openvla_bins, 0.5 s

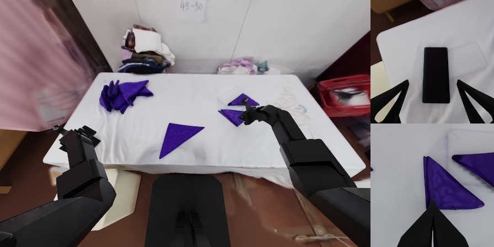R 346 -37 690, -27 9 96, 82 -50 28, 0. L -586 96 625, -52 18 83, 44 -78 45, 99. Base. Camera 645, 0 -50 -87

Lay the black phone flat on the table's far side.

128 128 128 128 128 128 0 124 127 138 129 128 128 253 128 128 128
